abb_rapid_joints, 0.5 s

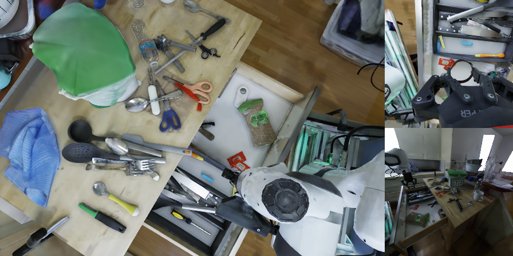R joints -10 -31 23 -163 16 133 98, 334 63 61, 0 2 -100, 98 -18 0, 56. Camera 497 25 754, 3 -12 -99, -97 -26 0
MoveAbsJ [-10.3,-31.3,22.6,-163.2,16.4,132.9,97.9], vmax, fine, tool0;
g_MoveTo 55.6;

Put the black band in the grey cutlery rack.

MoveAbsJ [-18.8,4.1,32.8,-164.2,-12.8,167.3,131.4], vmax, fine, tool0;
g_MoveTo 15.6;
